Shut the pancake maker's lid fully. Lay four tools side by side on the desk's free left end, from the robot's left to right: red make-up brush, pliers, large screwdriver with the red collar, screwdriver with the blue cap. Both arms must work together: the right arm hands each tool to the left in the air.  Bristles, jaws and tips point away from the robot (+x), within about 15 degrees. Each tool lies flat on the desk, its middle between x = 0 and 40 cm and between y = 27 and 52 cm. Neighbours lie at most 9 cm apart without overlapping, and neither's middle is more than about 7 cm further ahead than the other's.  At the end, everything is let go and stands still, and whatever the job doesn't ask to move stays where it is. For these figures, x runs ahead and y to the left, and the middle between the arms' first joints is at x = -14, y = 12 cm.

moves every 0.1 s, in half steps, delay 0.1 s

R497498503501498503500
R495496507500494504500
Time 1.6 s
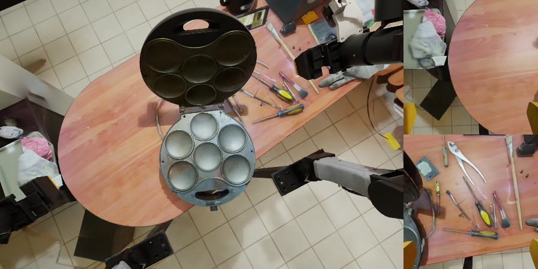C580 R568618318477588543590502543093 L408617240476587543589502545093

R486490514501486513500
R477486521503480520500
R465478529506472528500
R454466535510466534500
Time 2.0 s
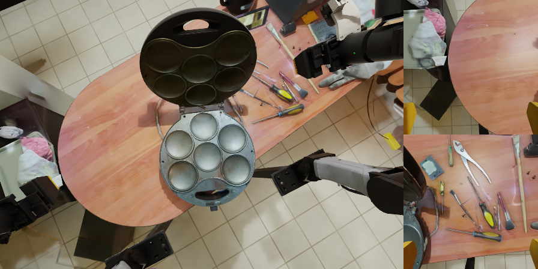C580 R566620320470587538587509548093 L408617240476587543589502545093

R444460538512460539495
R439460538513458542495
R435462534514456545500
R434462532514456545500
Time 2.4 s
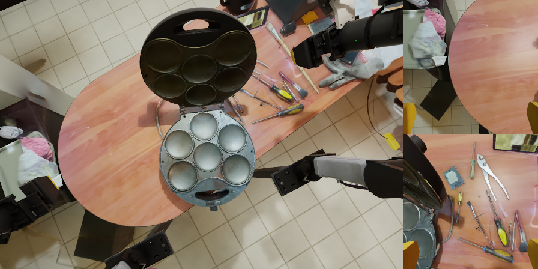C580 R560618325449580532576523561089 L408617240476587543589502545093

R434460530516456545500
R434458530516458545500
R433460527516458547495
R434462525516458547495
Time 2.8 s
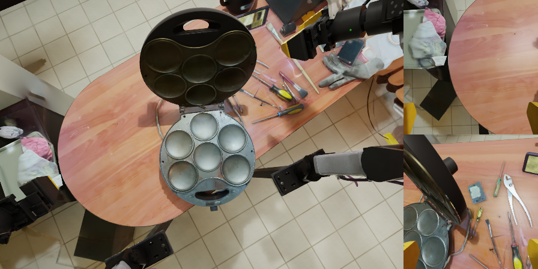C580 R551617330430568523558534574087 L408617240476587543589502545093

R435462523516458547500
R436462520516458547500
R450462512513468538500
R455464506514470536500
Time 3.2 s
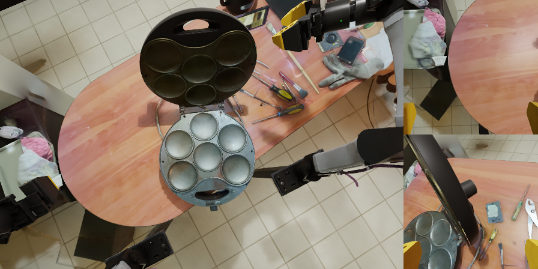C580 R544616335416553512538541583085 L408617240476587543589502545093

R454466501513472533500
R454468501511472532500
R464472503509478527500
R470474501507480525495
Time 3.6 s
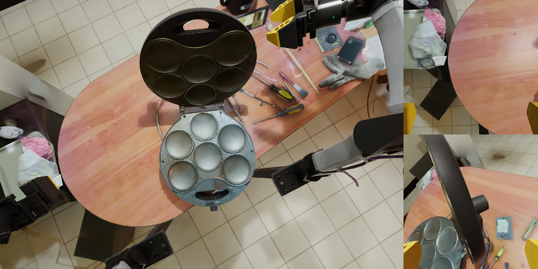C580 R539615335410544504525542587085 L408617240476587543589502545093

R472474500508482523495
R470474499508482523500
R471478497506482524500
R473480498504484523500
